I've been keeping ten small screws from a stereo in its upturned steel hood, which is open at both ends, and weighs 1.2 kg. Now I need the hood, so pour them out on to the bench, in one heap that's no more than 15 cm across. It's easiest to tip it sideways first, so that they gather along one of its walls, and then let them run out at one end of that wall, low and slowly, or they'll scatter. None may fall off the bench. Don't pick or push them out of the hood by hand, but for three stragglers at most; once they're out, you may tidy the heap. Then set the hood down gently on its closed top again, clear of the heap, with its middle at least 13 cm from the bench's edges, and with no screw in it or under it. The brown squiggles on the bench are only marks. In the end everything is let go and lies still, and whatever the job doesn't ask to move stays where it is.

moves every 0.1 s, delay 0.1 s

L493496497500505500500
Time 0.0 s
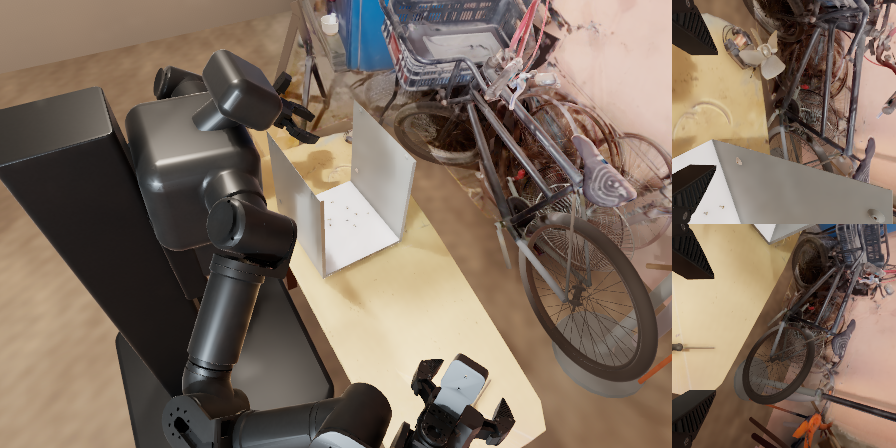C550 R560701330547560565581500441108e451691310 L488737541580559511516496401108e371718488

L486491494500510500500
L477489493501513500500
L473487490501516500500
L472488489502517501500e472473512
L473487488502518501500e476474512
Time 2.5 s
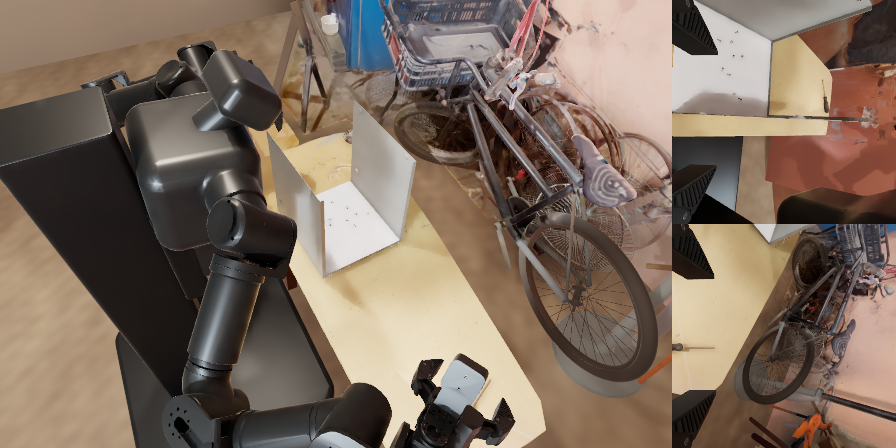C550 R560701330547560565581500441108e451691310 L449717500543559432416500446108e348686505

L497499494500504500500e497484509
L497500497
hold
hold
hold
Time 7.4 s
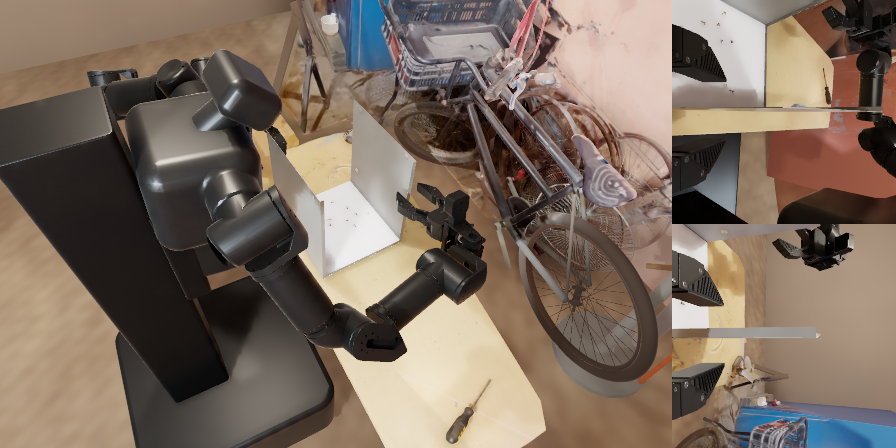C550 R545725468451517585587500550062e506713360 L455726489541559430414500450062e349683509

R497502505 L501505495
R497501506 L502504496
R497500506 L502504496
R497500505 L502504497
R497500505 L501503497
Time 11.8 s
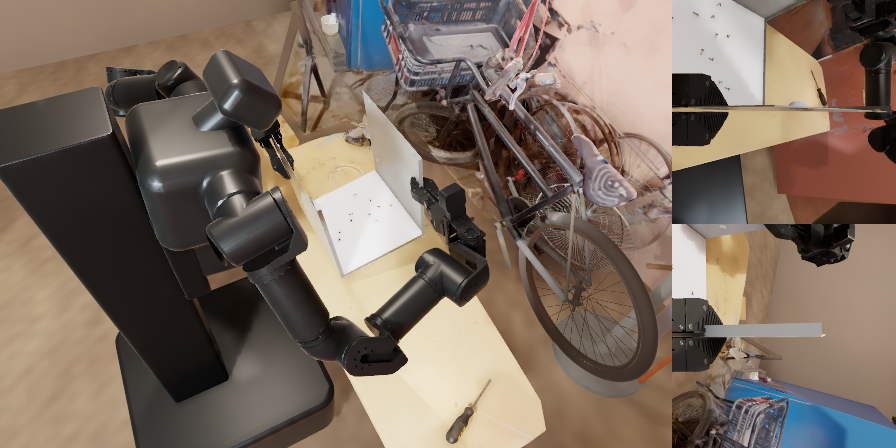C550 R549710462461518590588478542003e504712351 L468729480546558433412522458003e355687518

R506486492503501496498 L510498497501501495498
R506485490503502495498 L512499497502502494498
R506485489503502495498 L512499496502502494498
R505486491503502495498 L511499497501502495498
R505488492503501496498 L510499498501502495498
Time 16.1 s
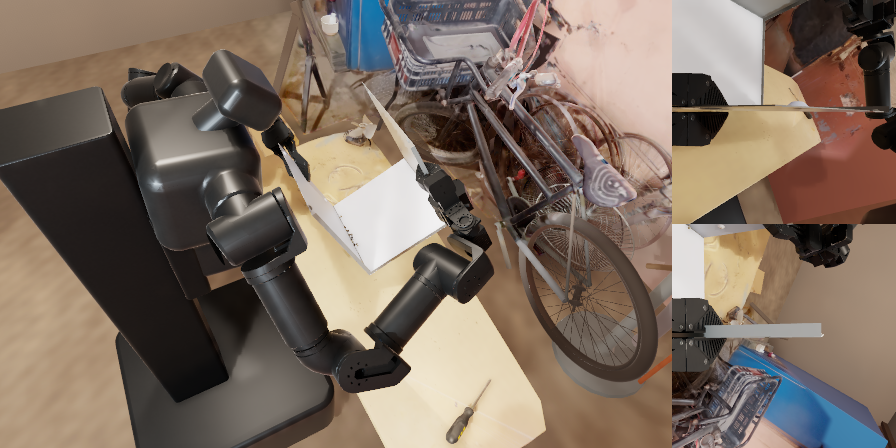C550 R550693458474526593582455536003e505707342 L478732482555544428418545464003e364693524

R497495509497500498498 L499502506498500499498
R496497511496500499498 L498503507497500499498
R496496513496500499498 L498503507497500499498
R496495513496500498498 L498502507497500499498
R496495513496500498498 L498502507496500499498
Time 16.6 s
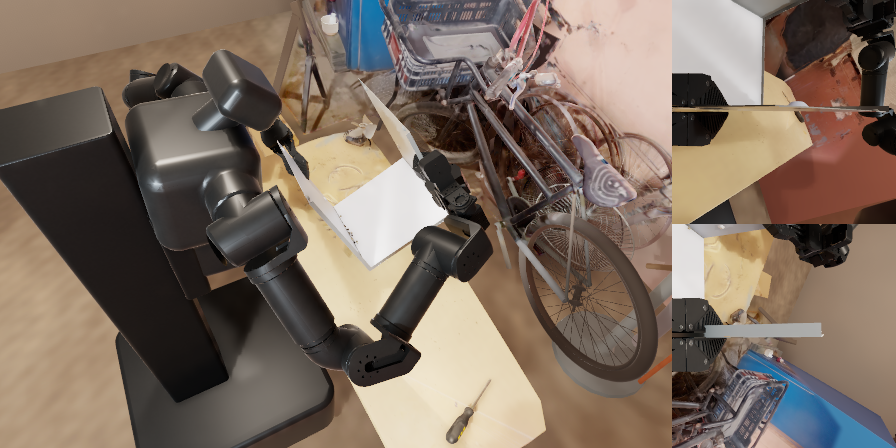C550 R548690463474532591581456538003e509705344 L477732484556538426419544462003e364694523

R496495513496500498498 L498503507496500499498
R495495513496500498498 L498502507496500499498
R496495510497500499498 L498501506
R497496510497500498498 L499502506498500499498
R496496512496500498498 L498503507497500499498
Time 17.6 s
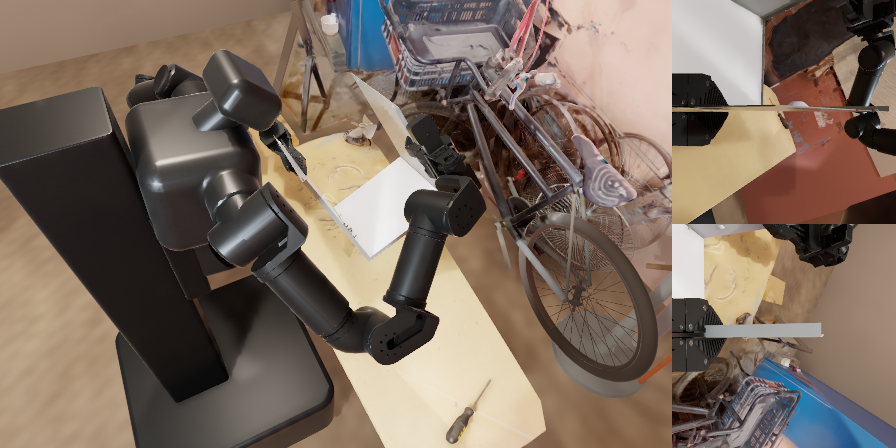C550 R544685474476544586579457544003e518699352 L475733490557526422421543456003e367697523

R498497510497500498498 L499502506
R498498510497500499498 L499502505498500499498
R497498510497500499498 L499502505498500499498
R497498509497501499498 L498502505498500499498
R497497509497501499498 L498501505498500499498
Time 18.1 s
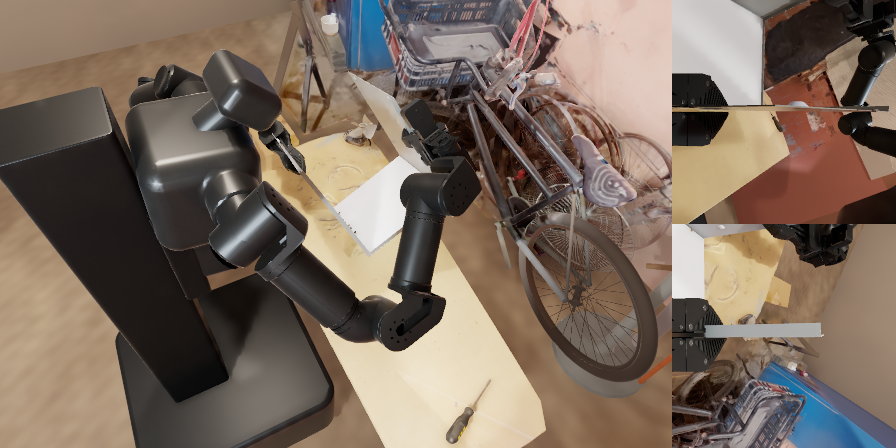C550 R542684479477548584578458546003e522696357 L474733492558521421422542454003e368699522

R498498510497500499498 L499502505498500500498
R499498510497500499498 L499502505498500500498
R498499509497500499498 L499502505498500499498
R498499509497500499498 L499503504498500499498
R498499509497501499498 L499502504497500499498
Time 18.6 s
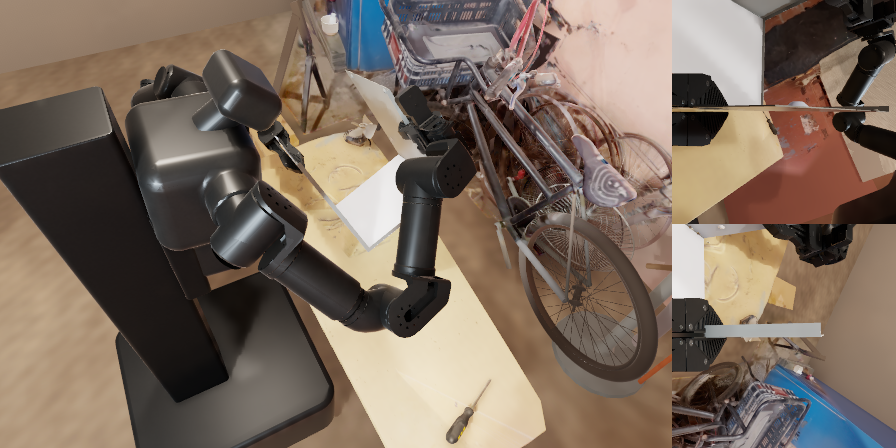C550 R541682483477553582577458548003e526693362 L474734494558517420423542452003e370701522

R498498509497501499498 L498502505
R498498510497500499498 L499502505498500500498
R499499510497500499498 L499502505498500500498
R498499510497501499498 L499503504497500499498
R498498509496501499498 L499503503497500499498
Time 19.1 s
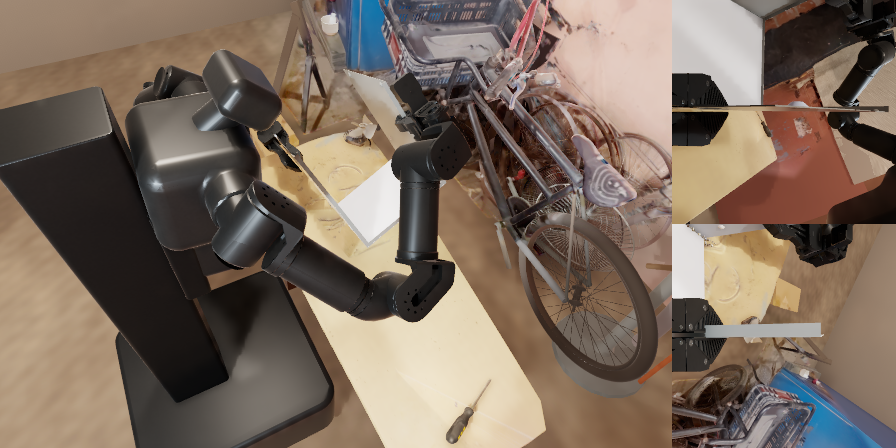C550 R539681488478557579577459550003e529690367 L473734496558512419423541450003e371703521

R499497508497500498498 L500502502497500499498
R500498507497500498498 L501502501
R501498504497501499498 L501501499498500500498
R501498502497501499498 L501501497497500500498
R502498498 L503501494
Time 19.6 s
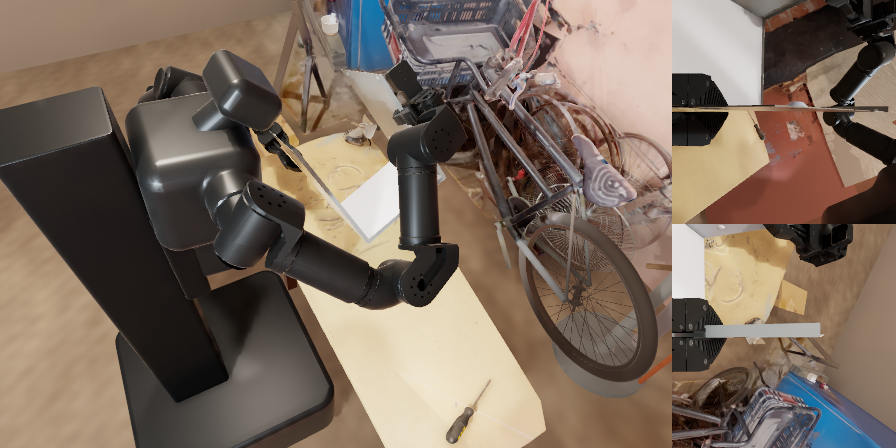C550 R538679490480561576576460552003e531686371 L473734496558507419424539448003e373705520

R504498496498500499498 L504500492499500500498
R503499496 L503500494
R503499495 L502500495
R504499494 L502499494
R504499493 L503499493
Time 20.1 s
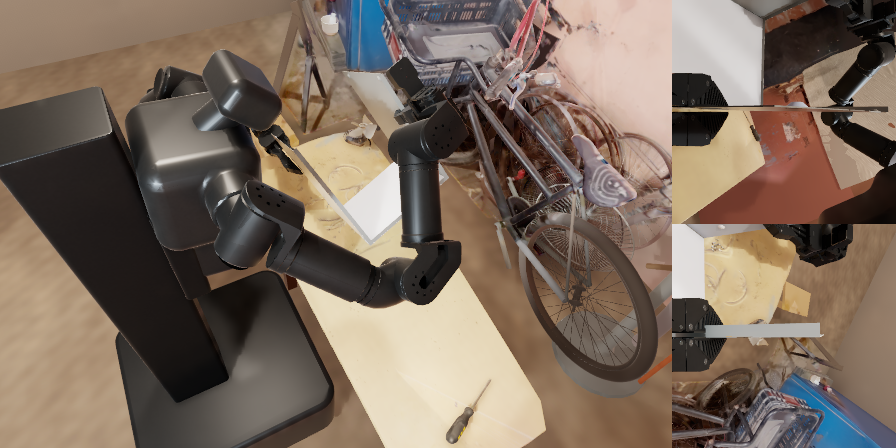C550 R539678488480562575575461553003e532684370 L474733493559505419424539448003e372706519

R504499493 L502499494
R503499494 L502499494
R503500496 L501500496
R503501496 L501501497
R503501496 L501501496
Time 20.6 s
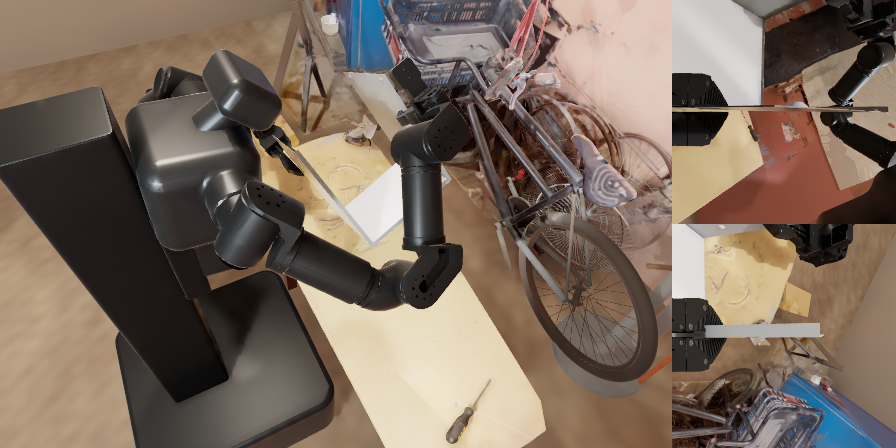C550 R540677486480562575575460553003e532683368 L475732490559505419424539448003e372706518

R503500495 L501500496
R503500495 L501500496
R503500496 L502500496
R503500496 L502500496
R503500495 L501500496
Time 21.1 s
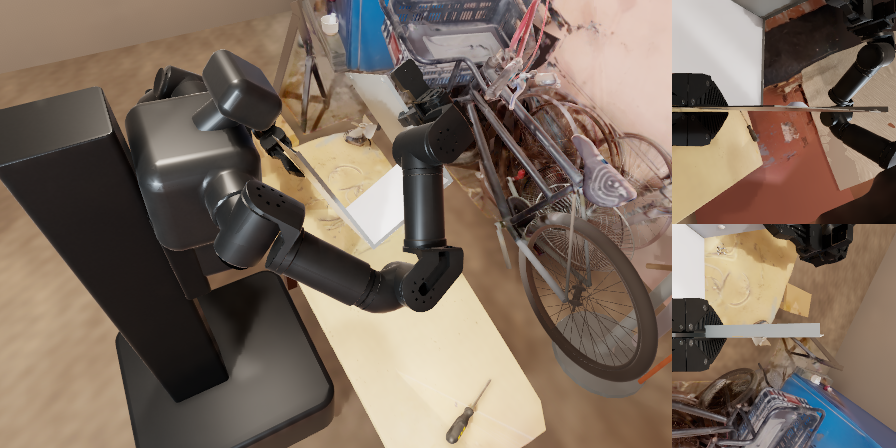C550 R541676484480562575575460553003e532683367 L476732488559505419424539448003e371706518

R502500495 L501500495
R502500496 L501500496
R503500496 L501500496
R503500496 L502500496
R503501496 L501500497
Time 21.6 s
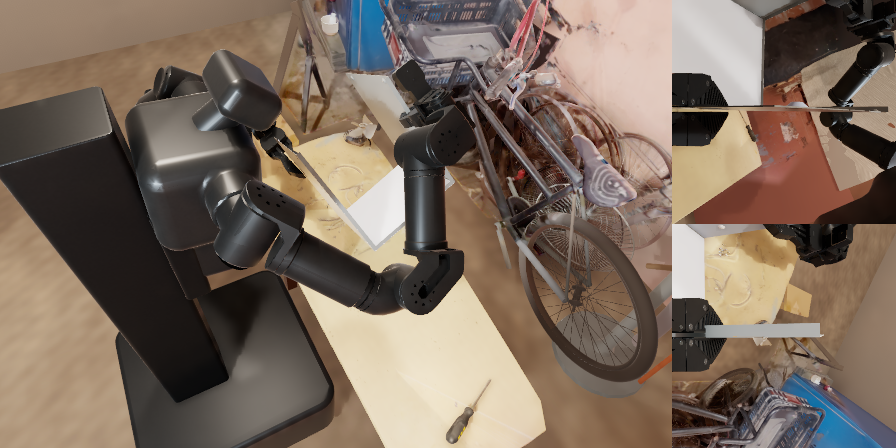C550 R541675482480562575575460553003e532683366 L477731487559505419424539448003e371706518

R502501498 L500501498
R501501499
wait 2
R501501499
R501502500
R501501500
hold
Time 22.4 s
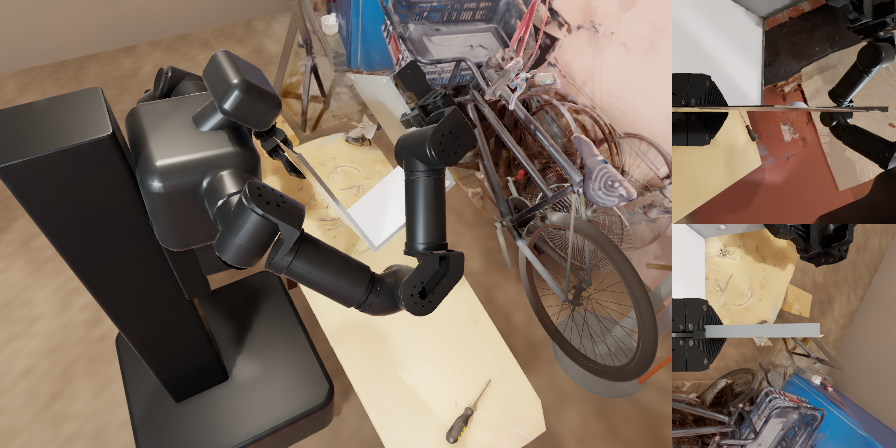C550 R542676481480563575575461553003e531684364 L477731486559505419424539448003e371706518

R503503495501501502498 L501500498501501501498
R506504490502502503498 L502499496502501502498
R507505488502502503498 L502497495502501503498
R507504489502501503498 L501496496502501503498
R507504489503501503498 L501496496502502503498
R507505488503502504498 L502497496502502503498
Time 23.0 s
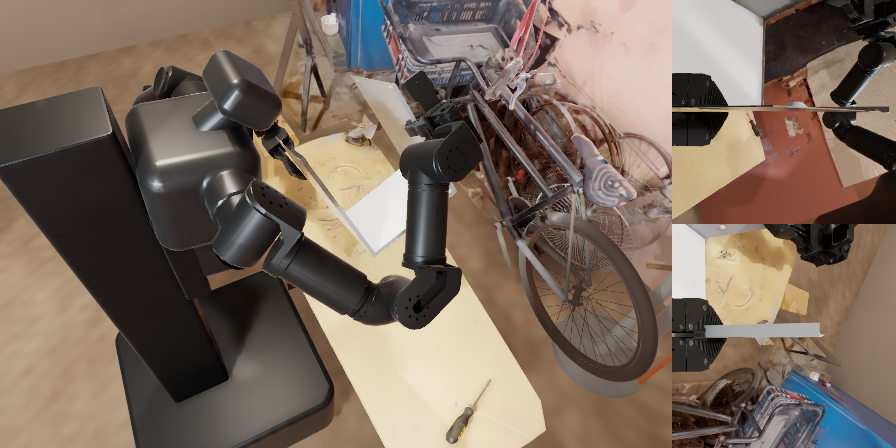C550 R545678476479559578578463549003e529687360 L478730484556511418421537451003e370703520

R507505488502502504498 L502497495502501503498
R507504488502501503498 L501496495502501502498
R507504489503501503498 L501496495502501502498
R507506488502501504498 L502497495502501503498
R507506488502502504498 L502497495502501503498
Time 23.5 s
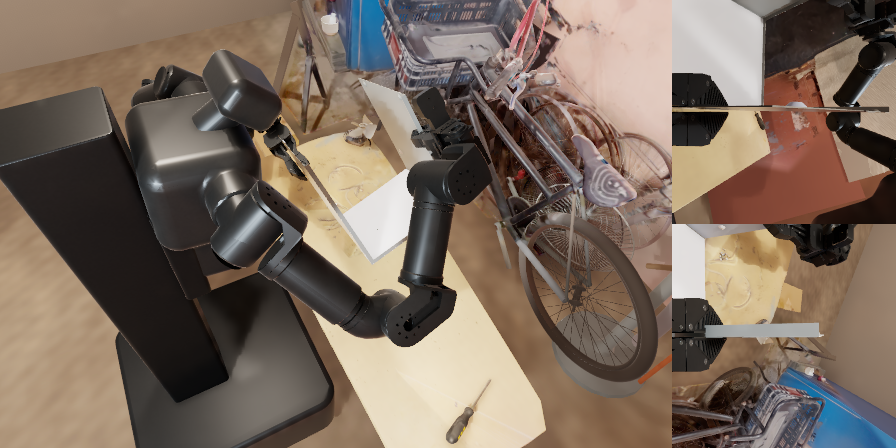C550 R548681470478555580581465546003e525691354 L478728481554517417418534454003e369700523

R507506488502502503498 L502497495502502503498
R507506488503501503498 L502497495502501503498
R507506489503501503498 L502496495502501503498
R507506488502501504498 L501496495502502503498
R506506488502501504498 L501497495502502502498
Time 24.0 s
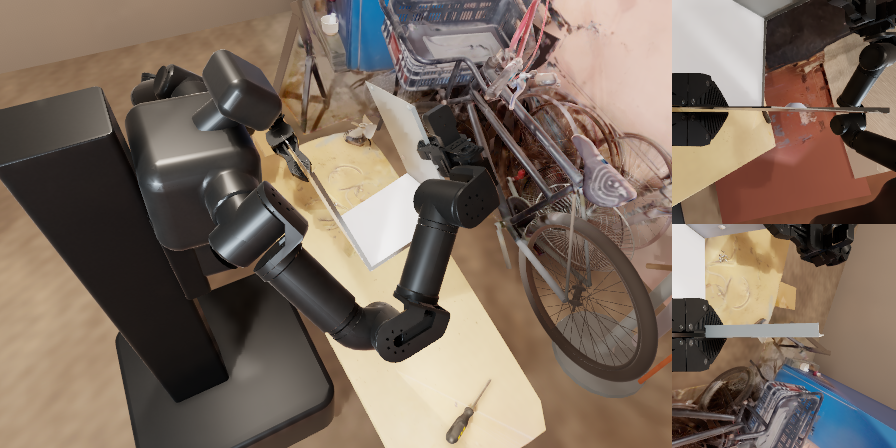C550 R552684464477551583584468543003e521694349 L480727479551524417415531457003e369697526

R506507489502501504498 L501497494502501502498
R506507488502501503498 L502497494502501503498
R506507488503501503498 L502498494502501503498
R506508489503501504498 L502498495502501503498
R506508489502501504498 L502497494502501503498
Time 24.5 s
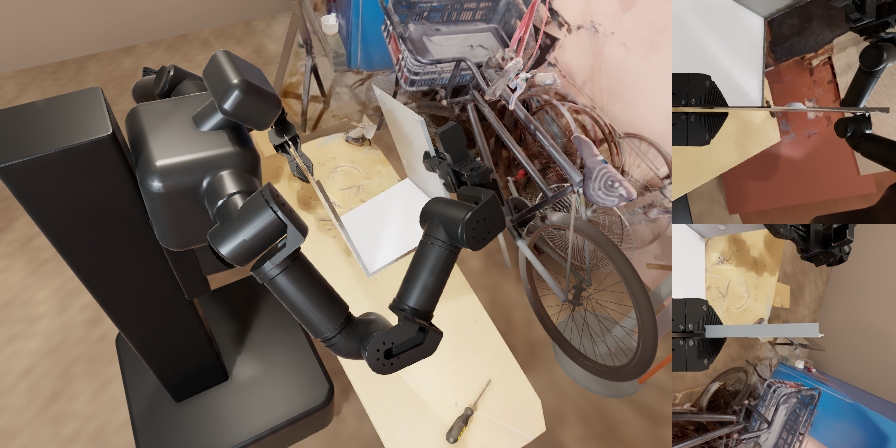C550 R555688458476546585587471541003e517697345 L481726476548529417413528459003e370694529

R505507489502501504498 L502497494502501502498
R505507488502501504498 L501497494501502502498
R506508488502501504498 L502497495502502503498
R506508489503501503498 L502497494502501503498
R505508489503501503498 L502498494502501502498
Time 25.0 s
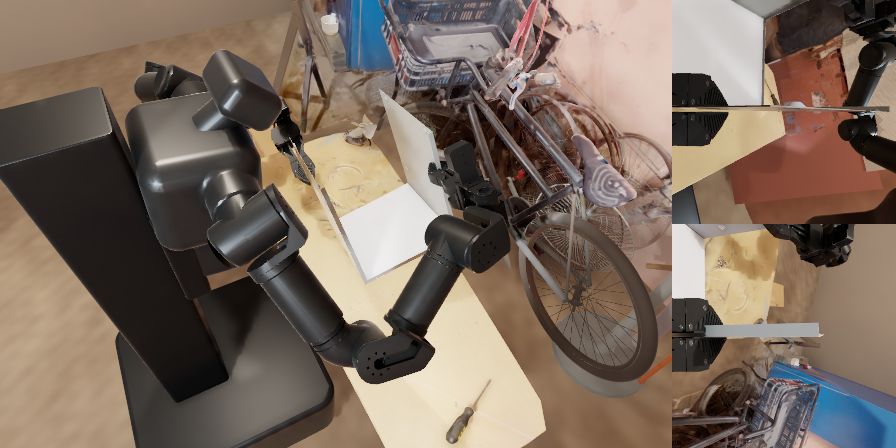C550 R557692453475542587589474538003e513699342 L482725473545535418411525462003e372692532

R505509489502501504498 L502498494502501503498
R505509489502501504498 L502498494502501503498
R505509490503501503498 L502498494502501502498
R505509490503501504498 L502499494501501502498
R505509490502501504498 L502498494501501503498
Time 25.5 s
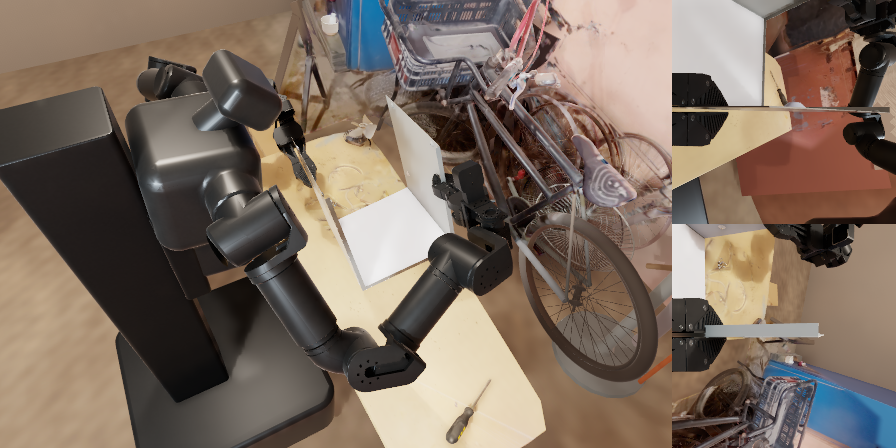C550 R560697448474537589591478536003e509702340 L483725470542540419409522464003e375690535

R505508490502501504498 L502497494502501503498
R505508490503501503498 L503498495502501502498
R505509490503501503498 L503499494502501502498
R505510490503500504498 L502499494502501503498
R505510491503500504498 L502498494501500503498
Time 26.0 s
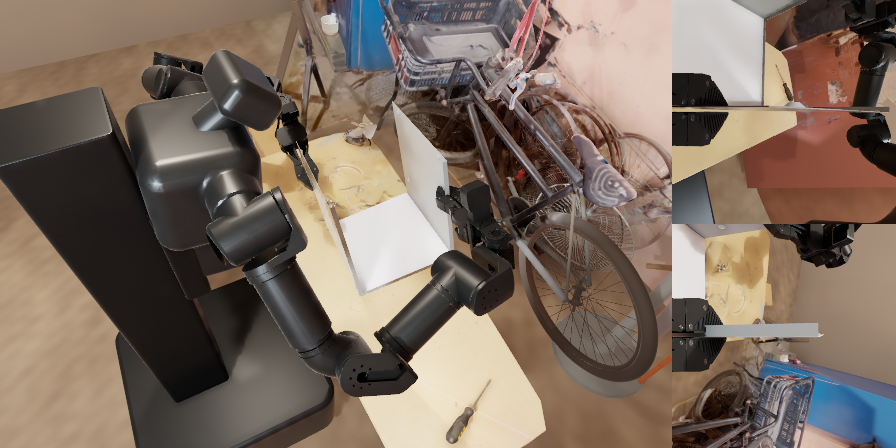C550 R562701443473532591592481534003e506704339 L484725467538546420408518466003e378688538

R504510491502501504498 L502499494501501503498
R504509490502501504498 L503499494502501503498
R504508490503501503498 L503499494502501502498
R504509491503501503498 L502499494502501502498
R504510491503500504498 L503499494502501503498
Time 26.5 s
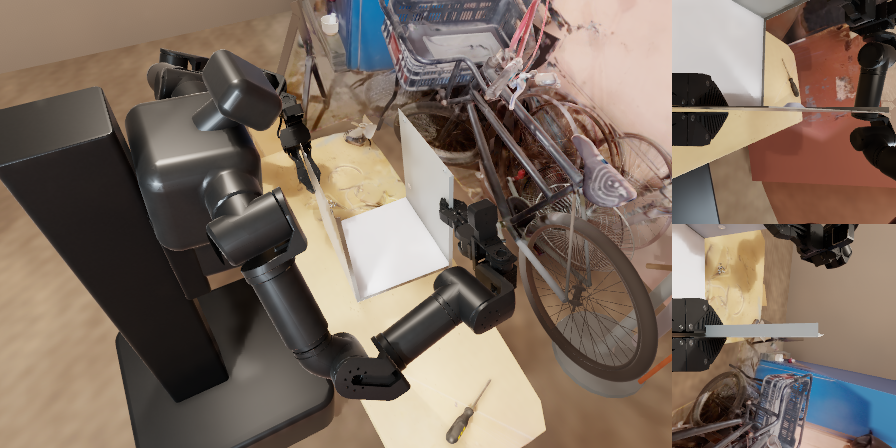C550 R564707438472528592593485532003e504706339 L485725464535550421406514468003e383688541

R504510492503500504498 L503499494502500503498
R503510492503500503498 L502500494502500502498
R503510492503501503498 L502500495502501502498
R504510491503501504498e499499496 L503500495502501502498
R504510491502500504498e500497496 L503499494502501502498
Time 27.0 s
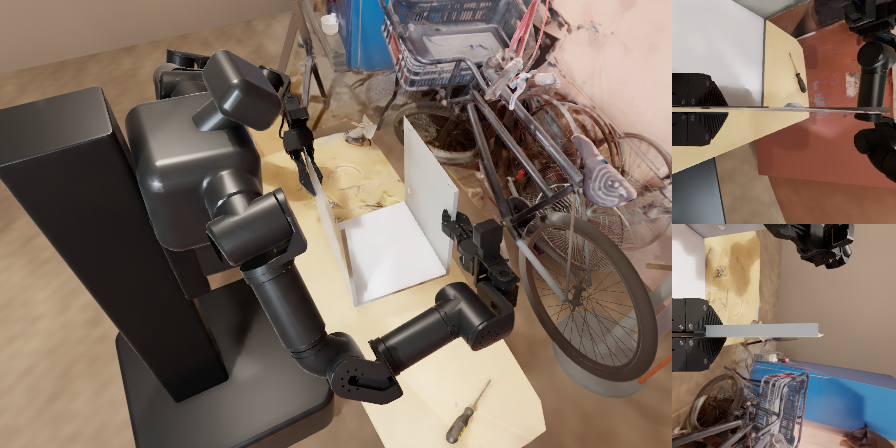C550 R566712434471522593594489531003e503708340 L486726461532555423406510468003e387689542

R504511491502500504498 L503500493501501503498
R504511492502501503498 L503500494502501503498
R503511492503501503498 L503500495502500502498
R503510493503500503498 L503500495502500502498
R503510493502500503498e503497498 L503500495502501502498
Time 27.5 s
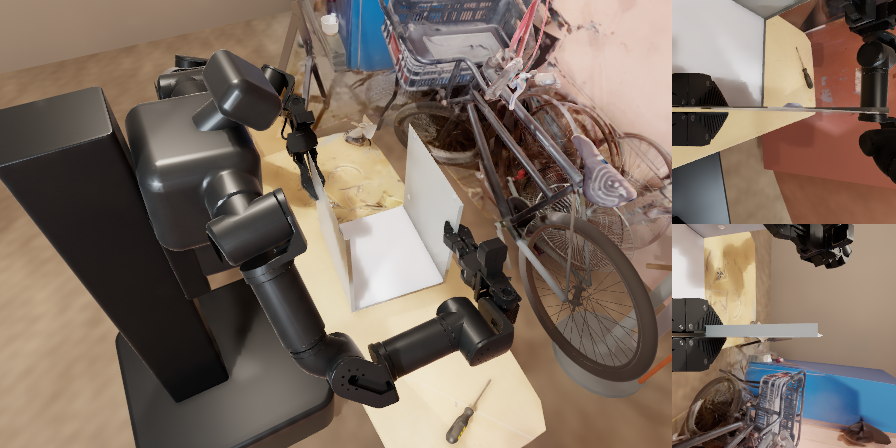C550 R567719430471517594595494531003e502708340 L487726458528559425405505469003e393693542

R503508494502501503498e503495496 L504500496502501501498
R502508494502500503498 L503500495501500501498
R502508495502500503498 L502500496501500502498
R502506496 L503500497
R502505497502500502498 L503500498501501501498
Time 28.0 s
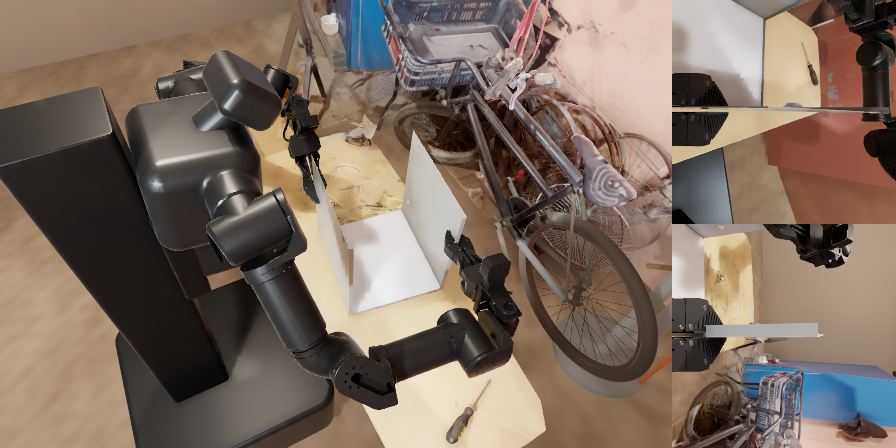C550 R568723428470514594595497530003e503707341 L488727456525562426405503469003e398697541

R502505497e504496497 L502500498
R502504497e504494495 L502500498501500500498
R501503497501500501498 L502500498501500501498
R501503497 L502500499
R501503497501500501498 L502500499
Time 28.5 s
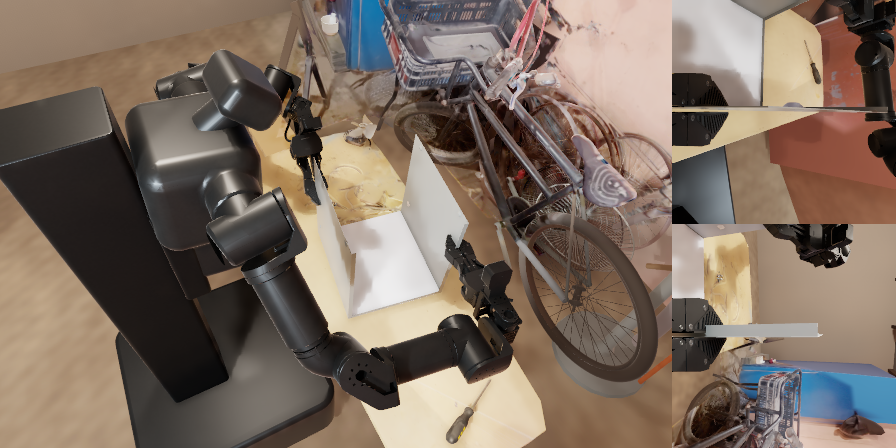C550 R569725426470512595595498530003e504706340 L488727454524564427405501470003e401698541

R501503498 L502500499501500501498
R502502498 L502500499
R501503499e504495496 L502502500
R501504499e504494495 L501504501
R500504499 L501504501
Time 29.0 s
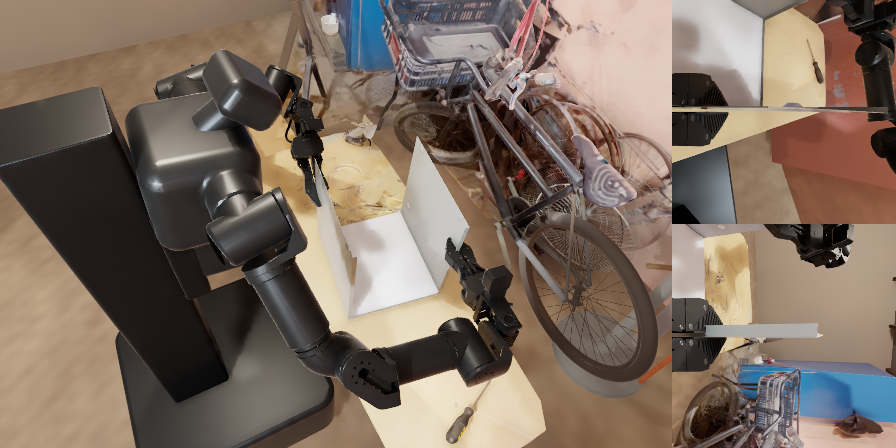C550 R569727426470511595595498530003e505706341 L488728454523565427405500470003e402699540

R500504499 L501504501
R500503499 L501504501
R500504500 L501504501
R501504500 L501505501
R501503500 L501503501
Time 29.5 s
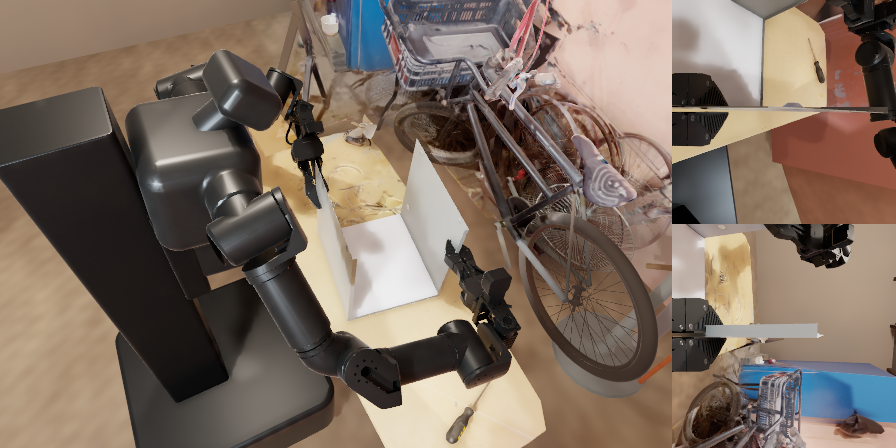C550 R569729426470511595595498530003e506705341 L489730454523565427405500470003e402699540

Re502496496
Re502496495
hold
hold
hold
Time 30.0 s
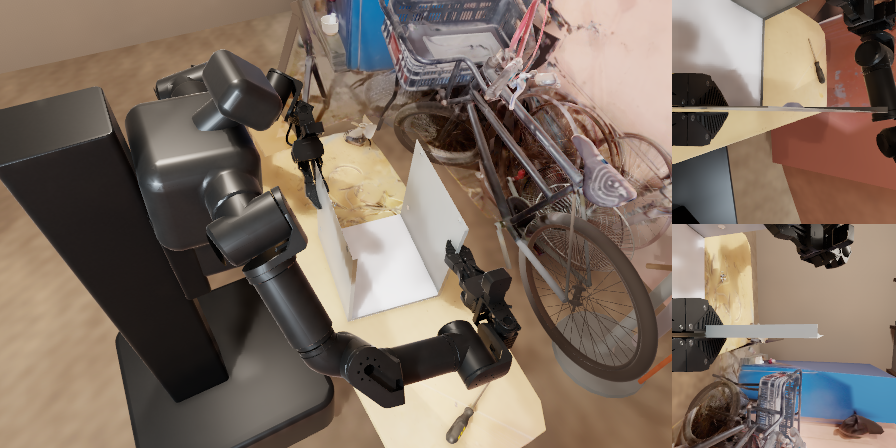C550 R569729426470511595595498530003e507705341 L489730454523564427405501470003e402699540

R500501499500501501534 L500501501500500500534
R500501499500501501534 L500501501500500500534
R499502499500500501526 L499502501500500500527
R500501499500500501510 L499502501500500501510
hold
hold
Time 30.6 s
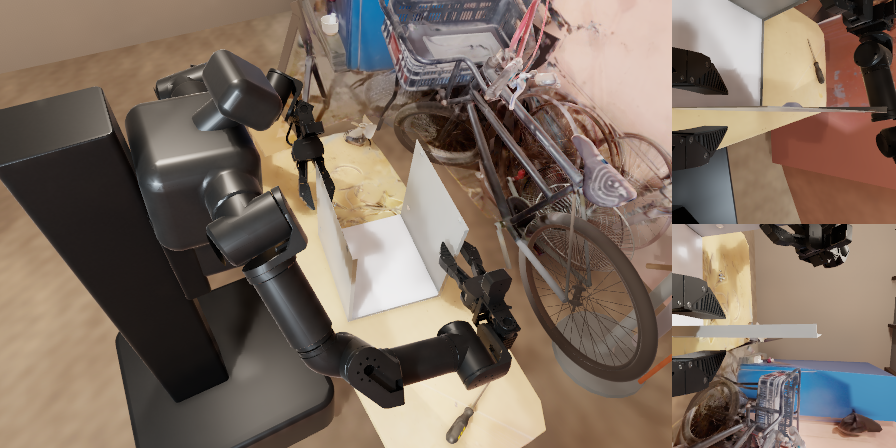C550 R569729426470510595595498530036e506705340 L489730454524564427405501470035e401699540

hold
hold
R501498494500500500540 L498496503500500500540
R503496489500500500540 L497493507500500500540
R505495486500500500540 L497491511501500499540
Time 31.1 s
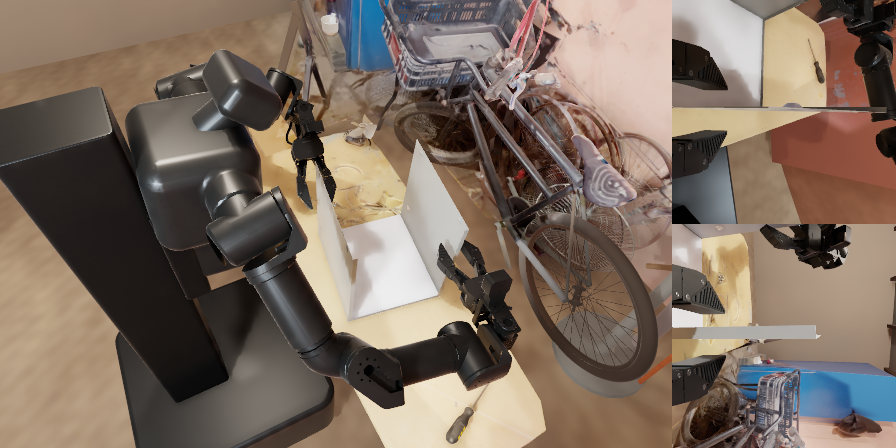C550 R569728424470510595595499530064e507704340 L488729455523564427405500470064e401698541

R506494486500500500527 L497491511501500499528
R506493487500501499516 L497491510500500500516
R506493486500501499507e504490491 L497491510500500500508
R505494486e505489491 L498491510
R504498489 L498492509
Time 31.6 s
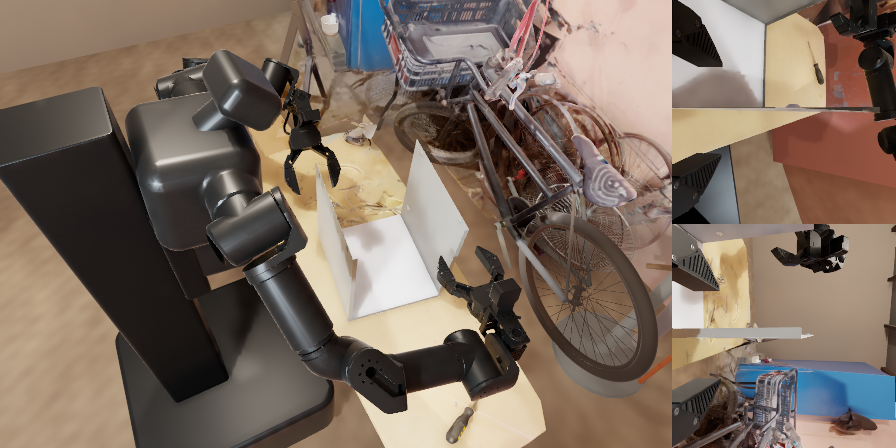C550 R572725417471509595595499530091e508701337 L487724461524565427405501470091e397694543

R503497491499500500517 L498492508500500500517
R503496491500500500517 L497493507500500500517
R504495490500500500514 L498494507500500500513
R504495491500500500506 L498494506500500500506
R504495492 L499494506
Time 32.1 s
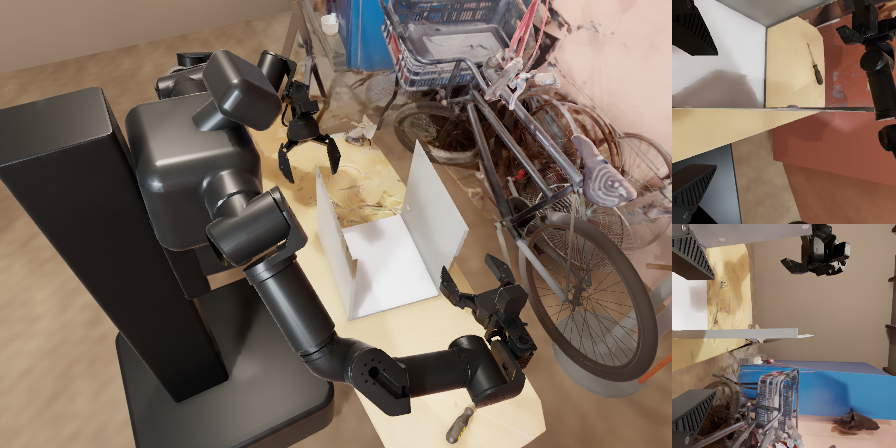C550 R573724412470510595595499530108e509699335 L485721464523564427405501470108e395690544

R504496493e504492495 L499495506
R504496494e504491494 L499496505
R502499494 L499496504e497490504
R502498495 L498497504e497490504
R502498495 L499497505
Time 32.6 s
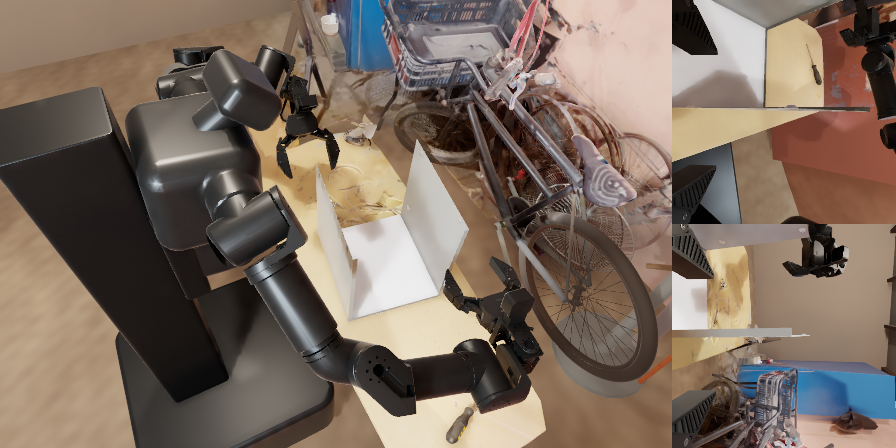C550 R574722410470510595595499530108e510696334 L485718466523564427405501470108e394687545

R502497496 L499497503
R502497496 L500497503
R503497495 L499497503
R503497495 L499497504
R503496496e503492495 L499497503
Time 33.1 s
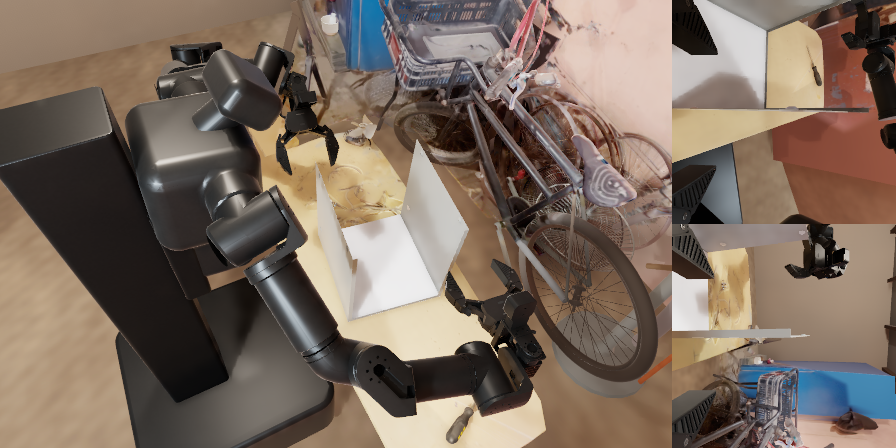C550 R574722408470510595595499530108e511695333 L484717468523564427405501470108e393685546

R502496496e503492495 L499497503
R502500495 L499497503
R502499496 L499497503
R502498496 L499497503
R501498497 L499498503
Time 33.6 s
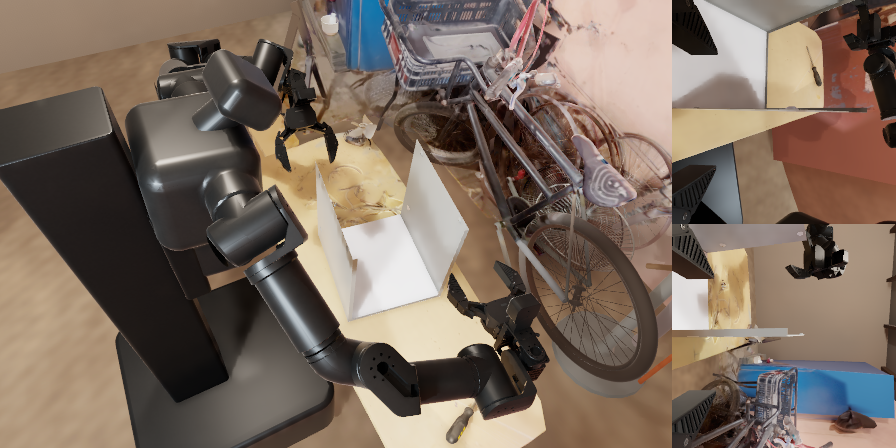C550 R575721406470510595595499530108e511694332 L484716469524564427405501470108e392684546

R501498499
hold
hold
hold
hold
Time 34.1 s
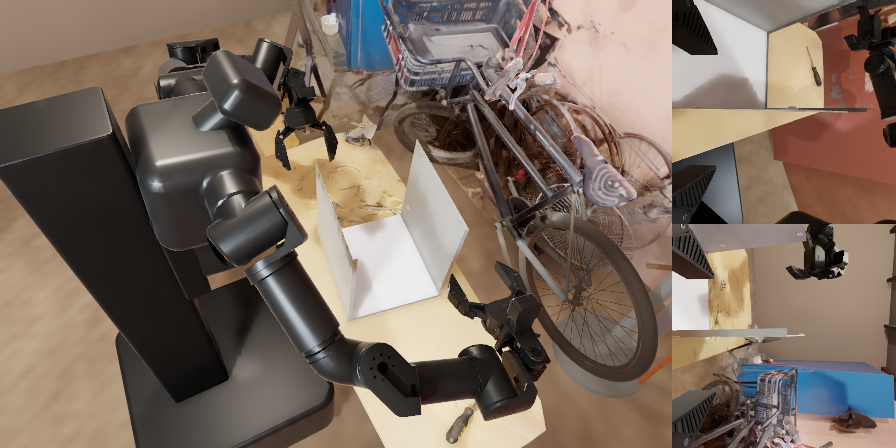C550 R575720406470510595595499530108e511693332 L484715469524564427405501470108e391684546

hold
hold
hold
hold
hold
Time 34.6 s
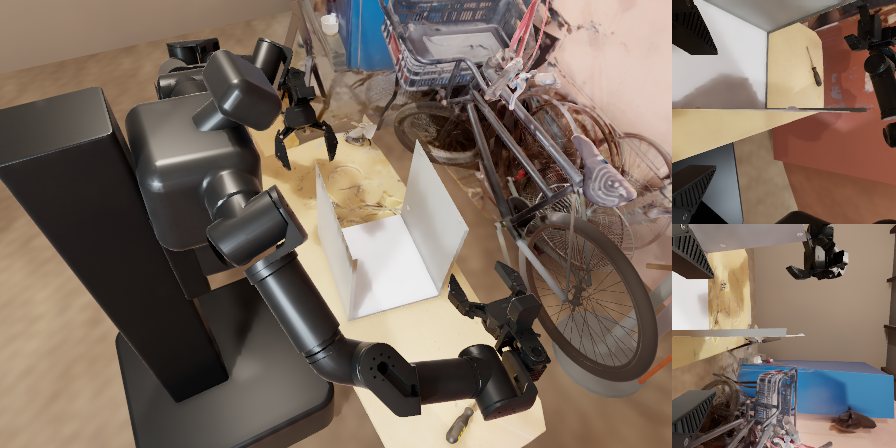C550 R575720405470510595595499530108e511693332 L484715469524564427405501470108e391684546

hold
hold
hold
hold
hold
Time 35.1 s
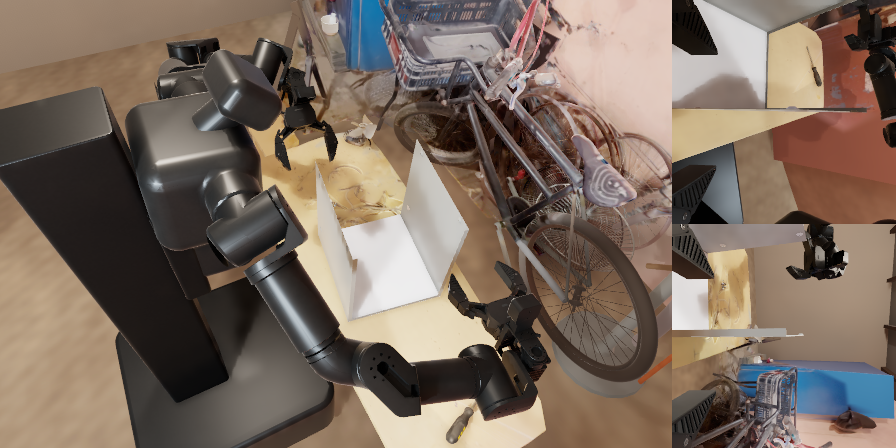C550 R575720405470510595595499530108e511693332 L484715469524564427405501470108e391684546

done
